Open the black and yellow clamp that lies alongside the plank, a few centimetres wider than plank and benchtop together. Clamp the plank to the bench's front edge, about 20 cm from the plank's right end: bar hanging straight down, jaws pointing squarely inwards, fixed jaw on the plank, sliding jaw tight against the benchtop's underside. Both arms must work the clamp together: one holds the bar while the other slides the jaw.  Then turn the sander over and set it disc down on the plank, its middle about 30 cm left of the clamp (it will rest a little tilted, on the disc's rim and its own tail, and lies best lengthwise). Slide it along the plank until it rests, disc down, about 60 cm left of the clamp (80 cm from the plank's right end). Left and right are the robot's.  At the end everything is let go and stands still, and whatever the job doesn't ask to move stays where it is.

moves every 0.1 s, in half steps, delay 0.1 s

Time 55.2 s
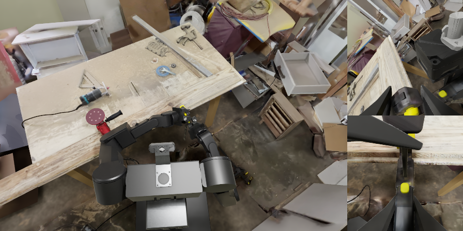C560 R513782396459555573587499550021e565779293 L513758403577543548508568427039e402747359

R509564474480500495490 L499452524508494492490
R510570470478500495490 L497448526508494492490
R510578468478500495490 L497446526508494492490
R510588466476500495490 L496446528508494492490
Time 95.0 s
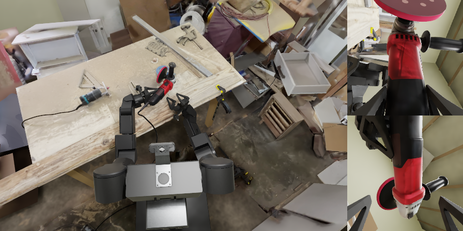C560 R486754432435433536562426475096e541771344 L468742430593500537494401514053e416769340

L502514498
L502514498
L502514498
L502512498
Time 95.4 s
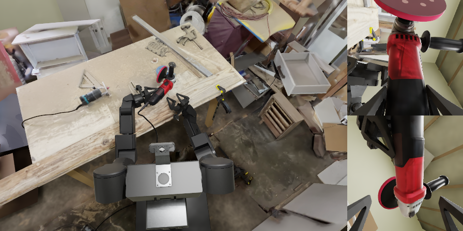C560 R486754432435433536562426475096e541771344 L468741429593499537494401514053e416769340

L500510498
hold
hold
hold
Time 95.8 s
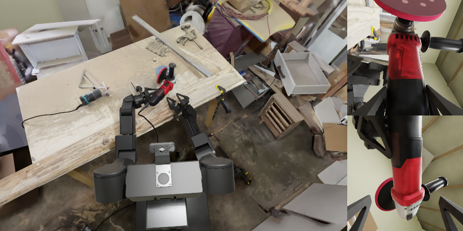C560 R486754432435433536562426475096e540771345 L468743429593499537493401515053e416770340

hold
R481480509502506504500
R465460518505514510500
R453448519507512512500
R455450520505508510500
R471462520502504504500
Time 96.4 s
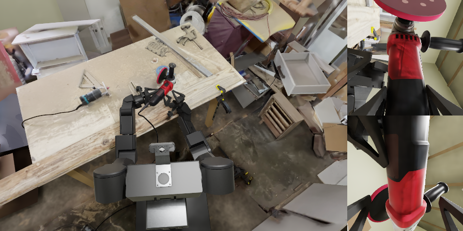C560 R480748435440429538563429469096e535770347 L468743429593499537493401515053e416770340

R475470521
R487482513500502500460
R492492504500500502460e503492510
R498504500498500502460e508496504
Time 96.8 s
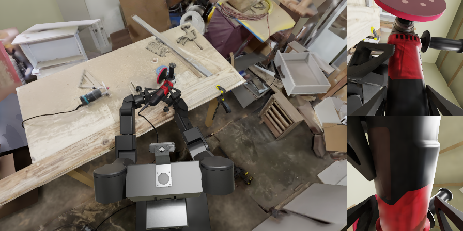C560 R475741439443428539564431466077e531767351 L468743429593499537493401515053e416770340

R502504498500498498460
R502502496502498498460
R500500496502498498460
hold
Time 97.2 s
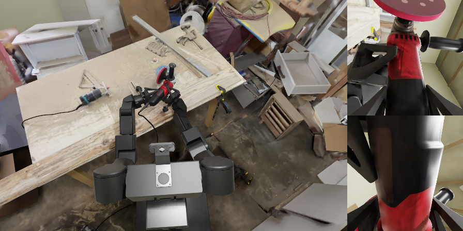C560 R474741439444427540565432467070e531767352 L468743429593499537494401515053e416770340

hold
hold
hold
hold
